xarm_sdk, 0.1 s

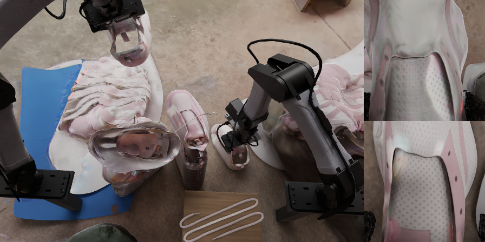R 262 -226 87, 2 3 -100, 42 -91 -1, 93. L 357 156 621, 48 -2 -88, 32 -92 20, 82. Camera -161 -20 1085, 46 2 -89, 5 -100 0
right.set_servo_cartesian([262.1, -225.8, 86.6, -179.3, -1.9, 25.0])
right.set_gripper_position(840)
left.set_servo_cartesian([356.5, 156.4, 621.1, 167.1, -25.7, 24.9])
left.set_gripper_position(743)

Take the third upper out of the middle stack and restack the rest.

right.set_servo_cartesian([270.5, -214.2, 141.8, -179.2, -3.7, 25.0])
right.set_gripper_position(850)
left.set_servo_cartesian([356.4, 156.2, 621.1, 167.1, -25.6, 24.9])
left.set_gripper_position(692)
